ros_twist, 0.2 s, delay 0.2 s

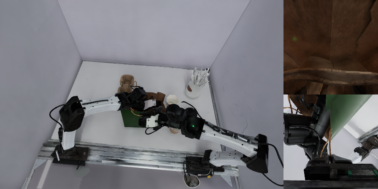R 153 -9 314, 31 88 -36, -74 -2 -67, 3. L 251 -68 153, 4 -73 -68, -100 -7 1, 58. Camera -163 -13 986, 54 2 -84, 8 -100 3

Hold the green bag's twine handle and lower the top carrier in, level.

right_twist: {linear: {x: -0.002, y: 0.001, z: 0.000}, angular: {x: 0.00, y: 0.00, z: 0.00}}
right_gripper: {position: 0.000}
left_twist: {linear: {x: 0.002, y: -0.005, z: 0.005}, angular: {x: 0.00, y: 0.00, z: 0.00}}
left_gripper: {position: 0.064}
